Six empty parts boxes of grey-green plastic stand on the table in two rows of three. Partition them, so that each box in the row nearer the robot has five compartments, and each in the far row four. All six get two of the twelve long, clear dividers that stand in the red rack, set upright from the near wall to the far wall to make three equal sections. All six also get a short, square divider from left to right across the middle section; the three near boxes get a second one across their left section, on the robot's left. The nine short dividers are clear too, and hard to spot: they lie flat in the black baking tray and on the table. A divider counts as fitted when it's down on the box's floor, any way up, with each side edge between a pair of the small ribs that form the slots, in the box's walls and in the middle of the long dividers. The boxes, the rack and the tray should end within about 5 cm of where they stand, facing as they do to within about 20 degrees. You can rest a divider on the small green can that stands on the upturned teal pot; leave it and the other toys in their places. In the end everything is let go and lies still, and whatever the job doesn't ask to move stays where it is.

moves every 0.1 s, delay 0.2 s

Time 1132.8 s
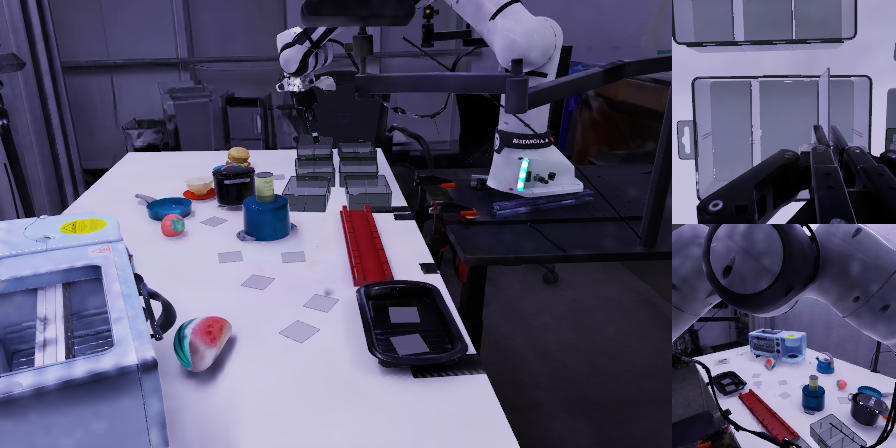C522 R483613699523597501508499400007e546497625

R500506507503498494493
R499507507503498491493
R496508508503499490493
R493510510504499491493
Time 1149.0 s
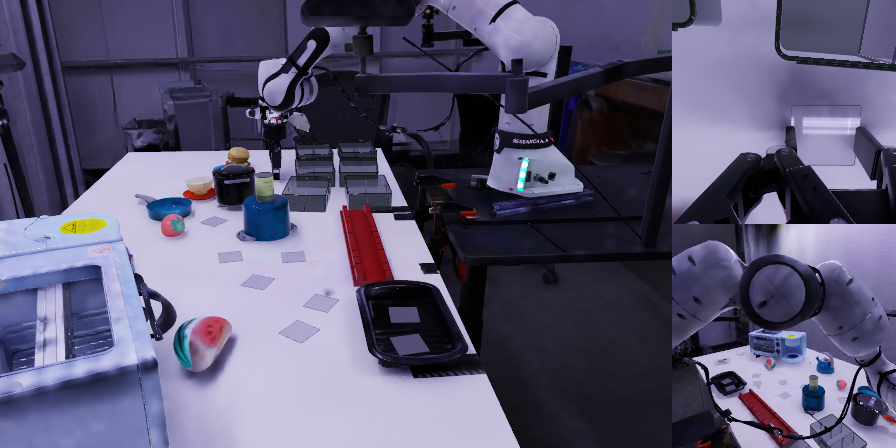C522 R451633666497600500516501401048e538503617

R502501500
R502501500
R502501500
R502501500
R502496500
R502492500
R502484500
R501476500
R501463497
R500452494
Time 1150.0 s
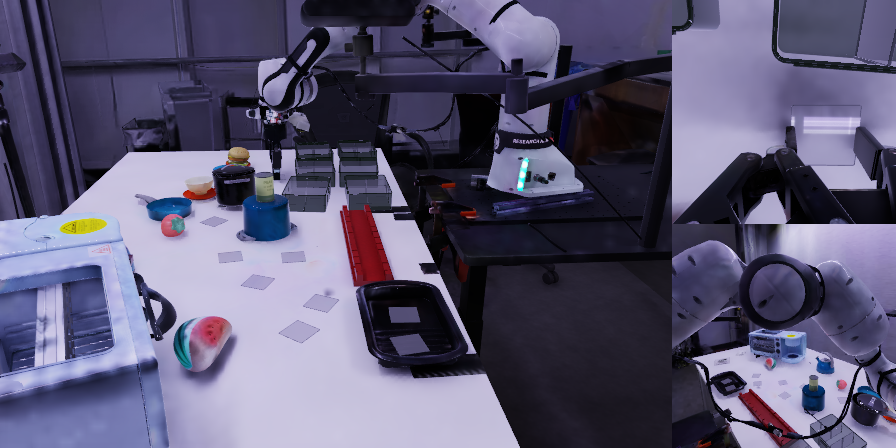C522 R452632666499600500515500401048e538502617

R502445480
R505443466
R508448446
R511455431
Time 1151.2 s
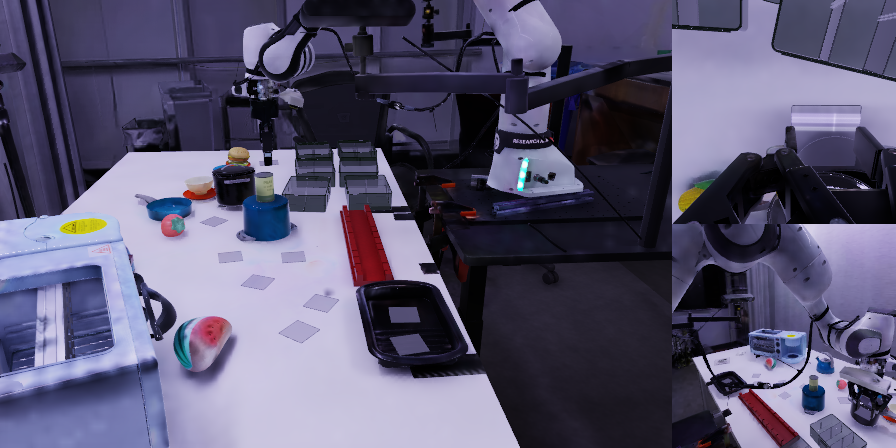C522 R452606616502600498514498401048e546475594

R509465422502499504490
R509466423502499504490
R509468430502499504490
R509470436502499503490
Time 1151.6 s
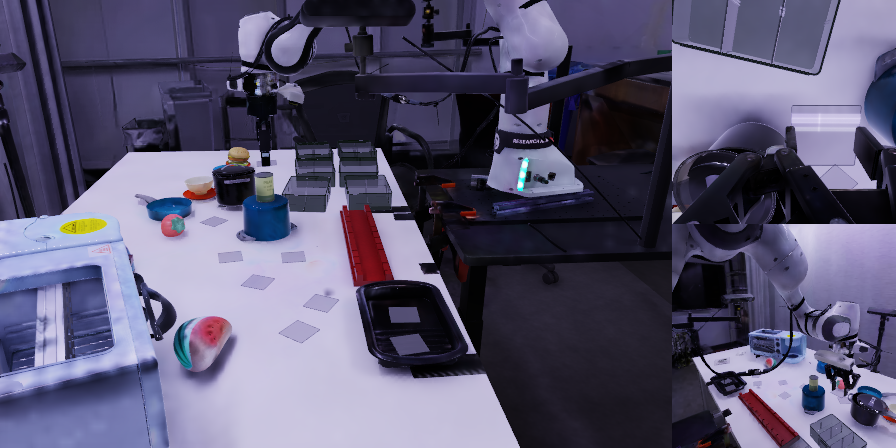C522 R454599590501600498514498401048e551469584

R508473445502499503490
R507475451502499502490
R506485463502499502490
R504495472502499502490
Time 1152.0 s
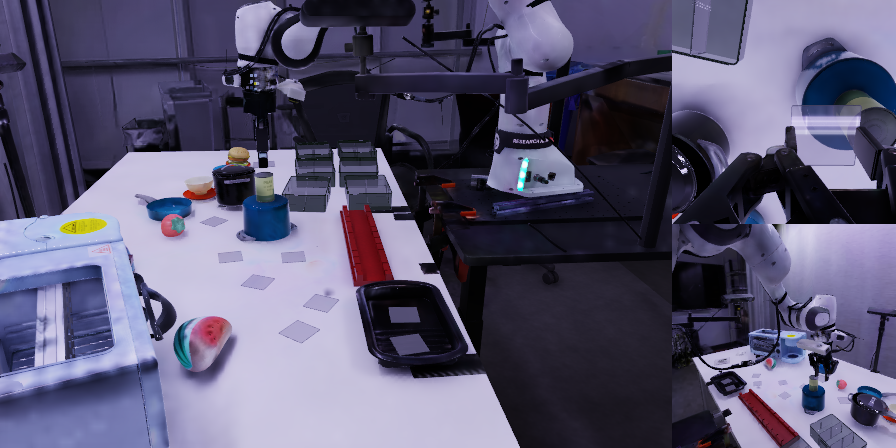C522 R455594568500600499514499401048e555466577

R502504485502499502490
R500510495502499502490
R498508500502498503490
R495504502501498504490
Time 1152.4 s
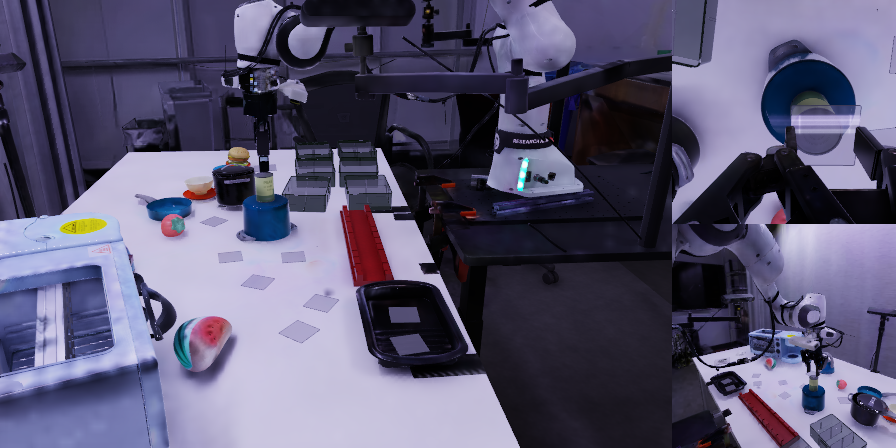C522 R457593559501600499513499401048e555465574

R493499501501498504490
R493496501501498505490
R493495501501498505490
R493495501501498505490
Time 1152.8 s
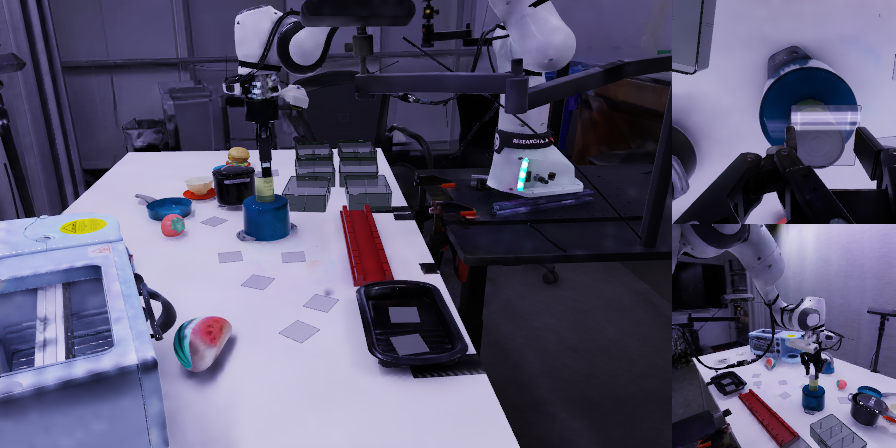C522 R458596559502600500513499401048e554466574

R495496501501499503490
R498496500
R500497500
R501497501
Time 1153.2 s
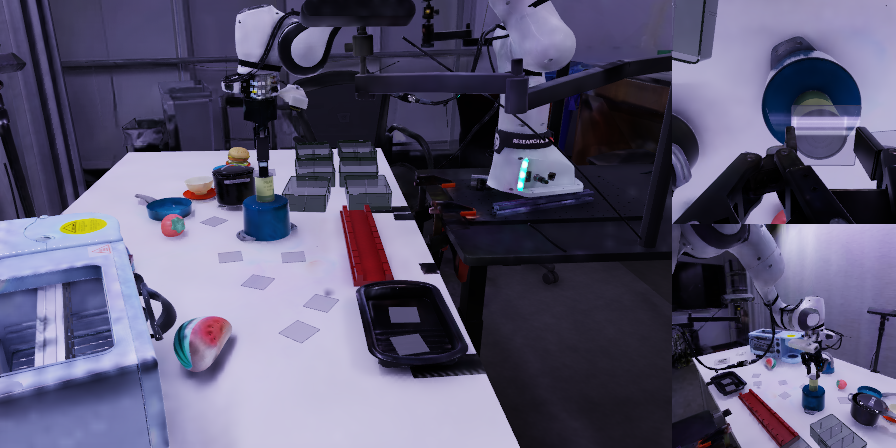C522 R456596559499600501514501401048e554466574

R502497501
R502497501
R502498500
R502499500
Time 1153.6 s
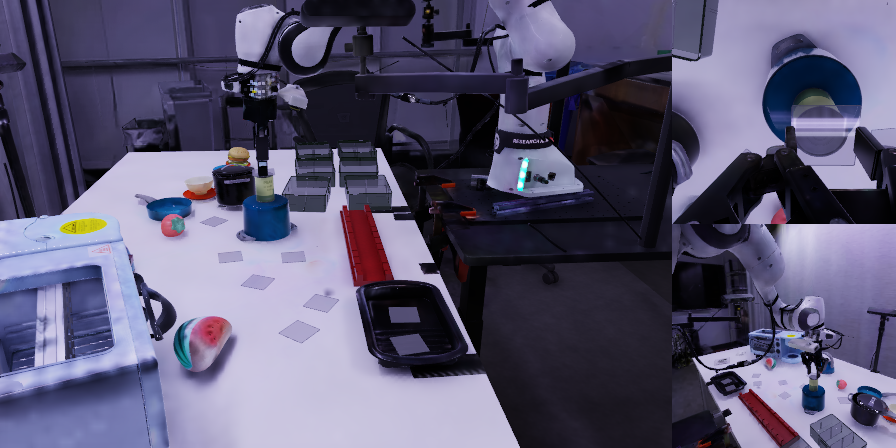C522 R456595559498600501514501401048e554466575

hold
hold
hold
hold
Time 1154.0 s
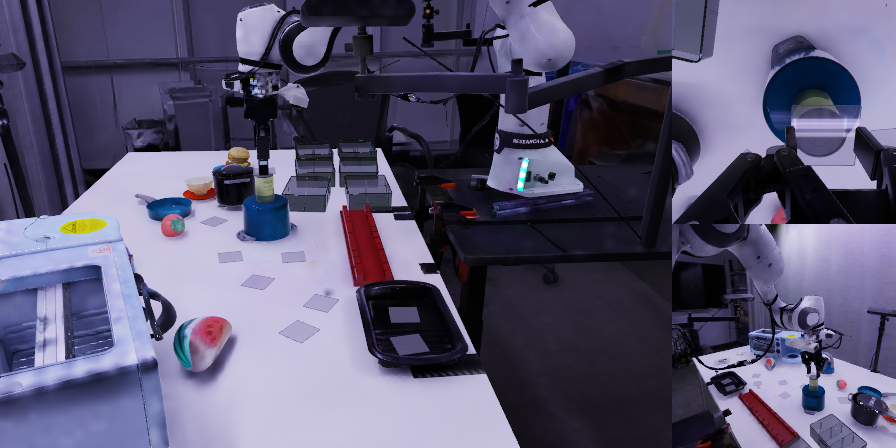C522 R456595559498600501514501401048e555466575

R499502501
R498504502
R498505502
R497505502
R497505501500500500522
R497505501500500500523
R497505500500500500522
R497505500500500500514
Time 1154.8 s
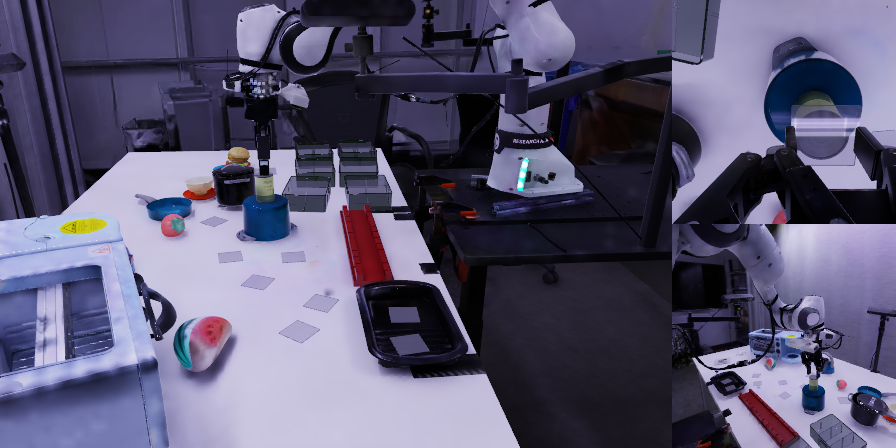C522 R456595559498600501514501401052e555466575

R497505500500500501505
R496504500
R497504500
R498503501
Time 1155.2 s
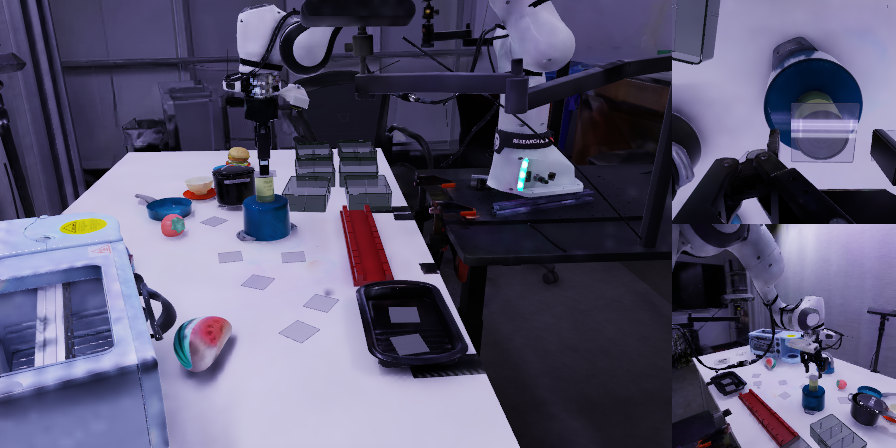C522 R456596559498600501514501401071e555466575

R498501501
R498500501
R498499501
R499499501
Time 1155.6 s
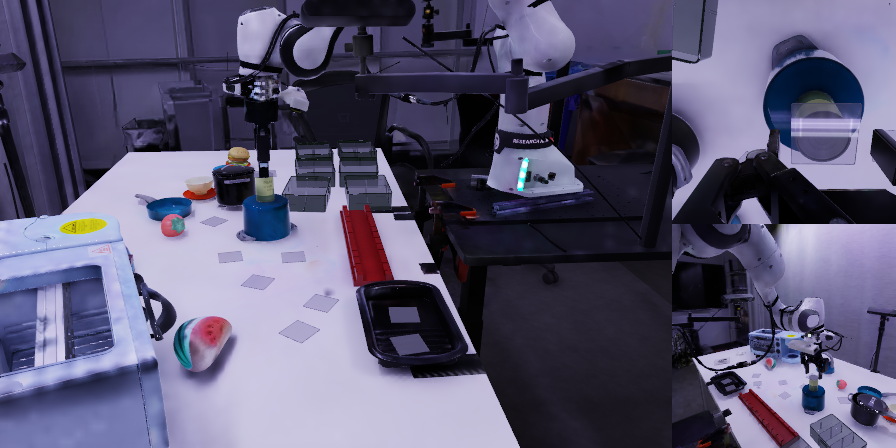C522 R456597559498600501514501401071e554466575

R501499501499500507500
R504500501497500515500
R510502502497499520500
R519500504497499522500
R524496505497500523500
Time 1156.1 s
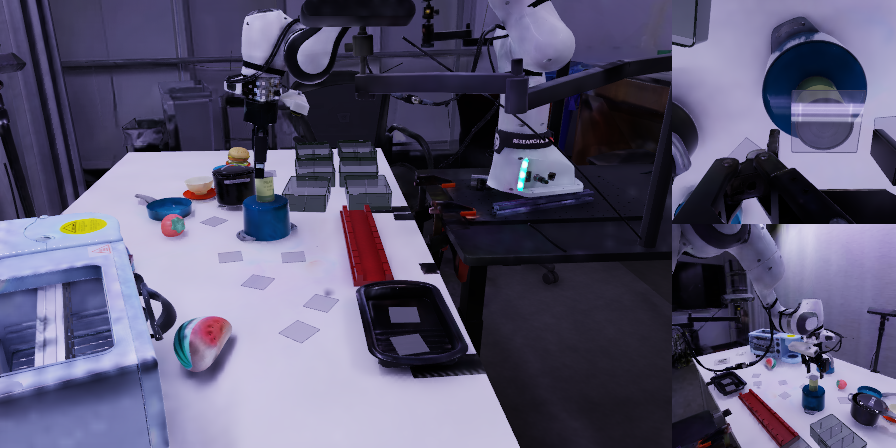C522 R453598559488599499514501401071e555466575

R525493505496500523500
R526492504496500523500
R525492503496500523500
R523493503497501523500
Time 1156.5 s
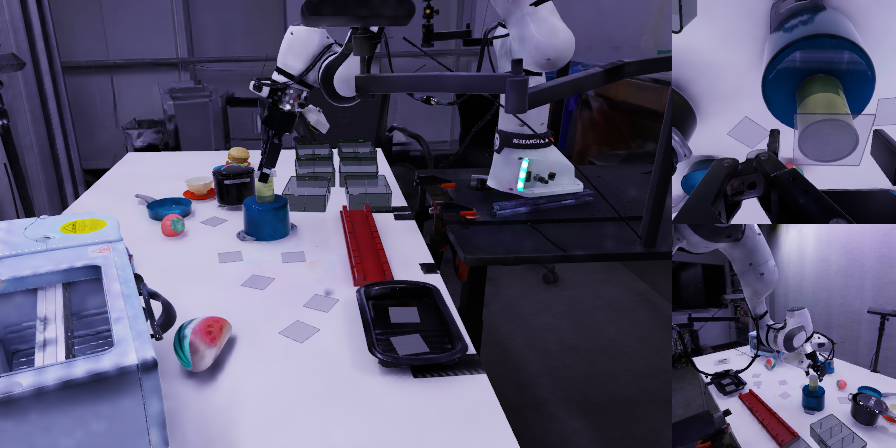C522 R455600559463593495515500401071e557464575

R521494503497501523500
R516497502498501516500
R511501504499501508500
R504500505500502503500
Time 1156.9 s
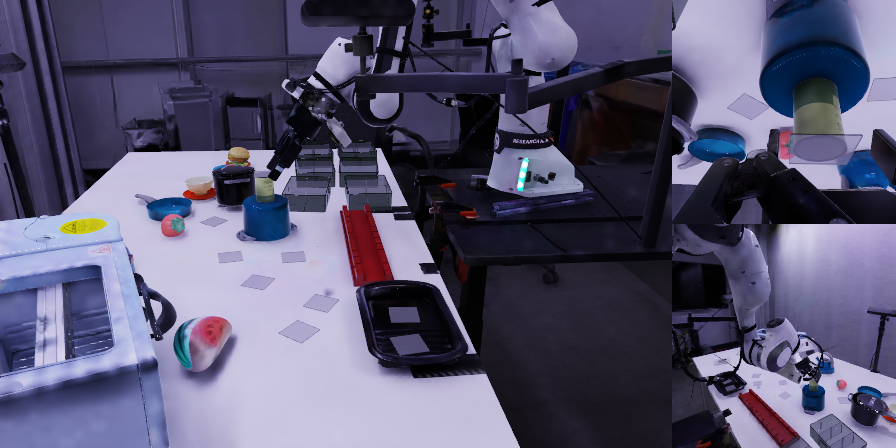C522 R460598559442581491516500401071e557464574

R500497505
R500496505
R500497505
R501498504
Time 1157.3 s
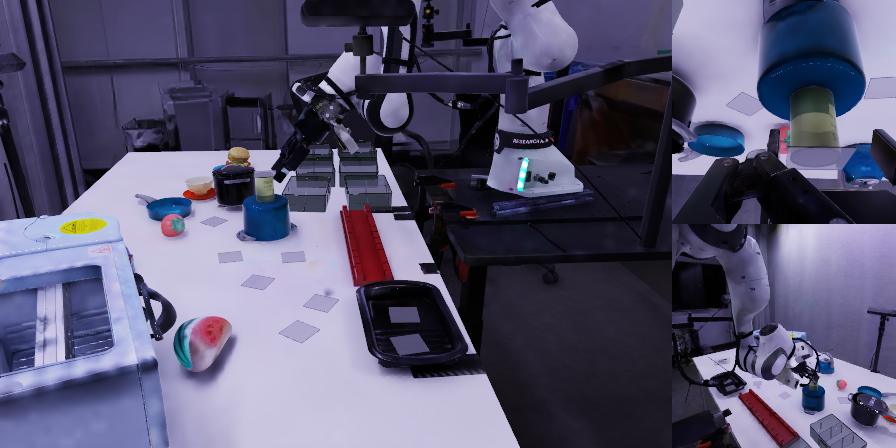C522 R462599559438578490516499401071e555466573

R502498502
R502498501
R502499500
R502499501
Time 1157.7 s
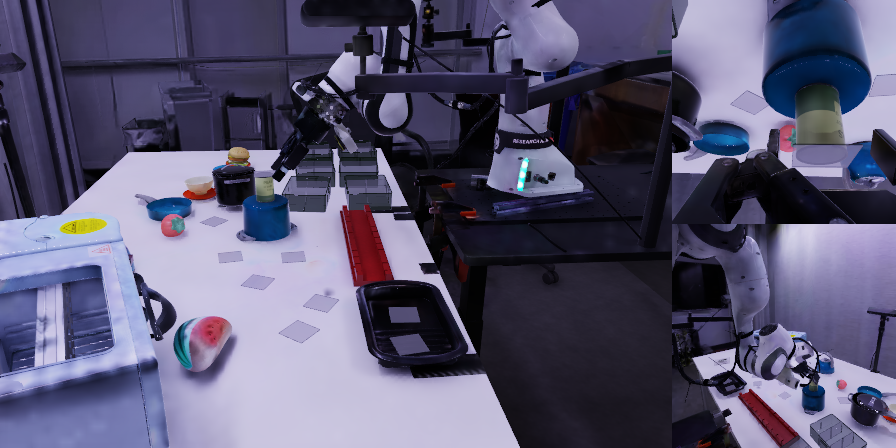C522 R461598560438578491514500401071e555466572

R502498501
R502498501
R501498501
R501498500
R502499500
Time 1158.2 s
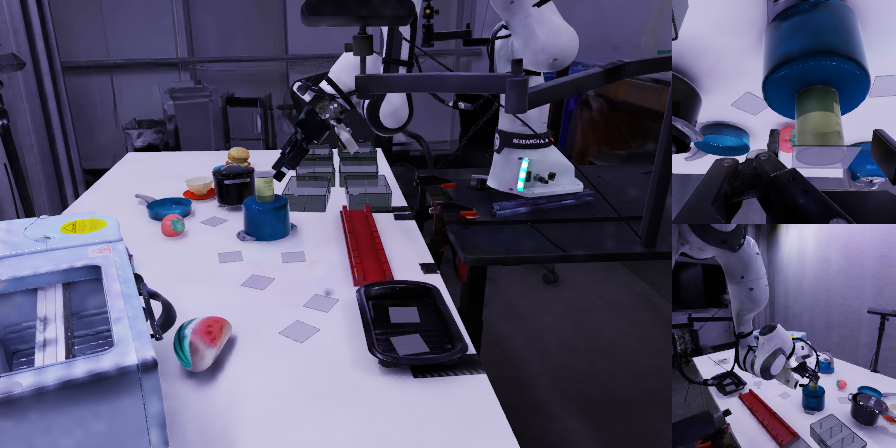C522 R462598560438578491513500401071e555466572

R504499500
R504500500
R503500500
hold
